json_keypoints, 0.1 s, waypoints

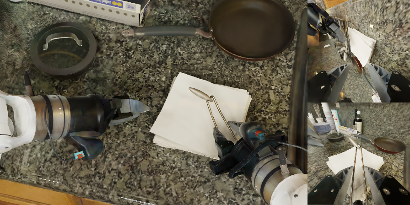R 529 -117 96, 73 47 -50, 55 -83 3, 28. L 527 51 118, 44 -77 -46, 8 54 -84, 39. Camera 88 -44 920, 50 8 -86, 15 -99 0
{"right": {"points": [441.6, -172.6, 155.9, 515.8, -96.8, 95.1, 542.2, -136.5, 96.4]}, "left": {"points": [474.7, 143.9, 172.7, 529.2, 66.9, 92.9, 524.7, 35.1, 142.3]}}

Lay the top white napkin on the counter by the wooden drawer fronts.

{"right": {"points": [422.0, -182.6, 141.6, 504.1, -104.9, 96.1, 527.3, -140.1, 97.4]}, "left": {"points": [474.7, 144.3, 172.4, 528.7, 66.7, 93.1, 525.0, 35.8, 141.7]}}
